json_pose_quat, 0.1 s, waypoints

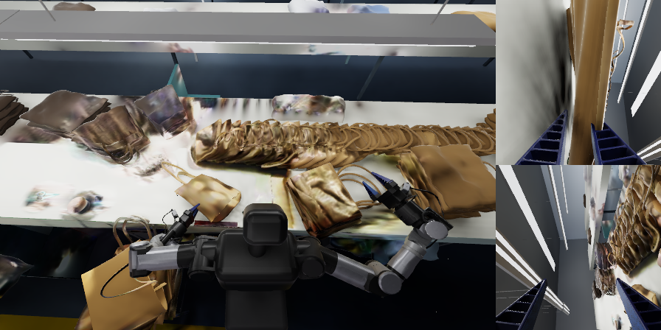R 303 -519 467, 87 48 -3, -4 2 -100, 82. L 331 350 62, 87 -46 -19, 16 -9 98, 28. Camera -128 27 1292, 53 1 -85, -1 -100 -1
{"right": {"position": [0.303, -0.519, 0.467], "rotation": [0.606, -0.611, 0.376, -0.343], "gripper": 0.082}, "left": {"position": [0.331, 0.350, 0.062], "rotation": [0.545, 0.660, 0.397, 0.331], "gripper": 0.028}}

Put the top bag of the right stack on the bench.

{"right": {"rotation": [0.603, -0.613, 0.377, -0.344], "gripper": 0.083}, "left": {"position": [0.335, 0.347, 0.057], "rotation": [0.531, 0.672, 0.405, 0.321], "gripper": 0.042}}
